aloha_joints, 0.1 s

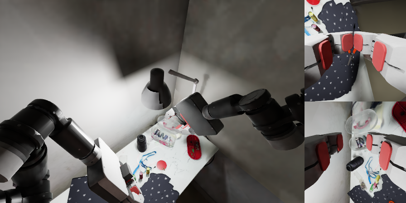R joints 18 82 122 101 40 -24 2, 488 -113 189, 47 27 -84, -63 -57 -53, 60. L joints -112 -115 155 -125 -37 131 -37, 183 37 165, -17 -38 -91, -88 -36 31, 7. Torso joints 118. Base. Camera 77 -1 757, 69 -2 -72, -1 -100 1
[-1.958, -1.998, 2.705, -2.180, -0.654, 2.278, -0.641, 0.06, 0.317, 1.429, 2.136, 1.757, 0.690, -0.425, 0.033, 0.56, 0.118, 0.000, 0.000, 0.000]

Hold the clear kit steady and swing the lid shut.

[-1.958, -1.998, 2.705, -2.180, -0.654, 2.278, -0.641, 0.06, 0.273, 1.383, 2.140, 1.759, 0.574, -0.446, 0.070, 0.56, 0.118, 0.000, 0.000, -0.001]
